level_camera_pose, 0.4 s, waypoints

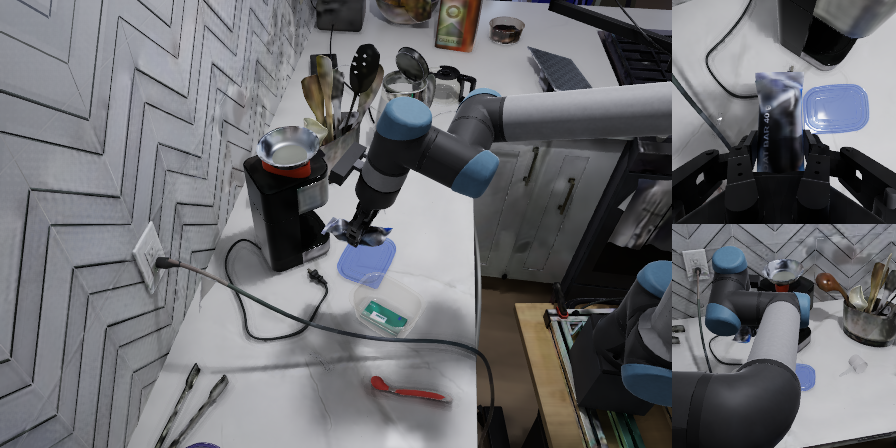R 40 734 708, -22 97 11, 46 1 89, 42. Camera 976, -1 71 70, 100 1 0
R510683427478597511546501589042

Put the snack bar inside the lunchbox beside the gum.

R530712413484598513562499578002
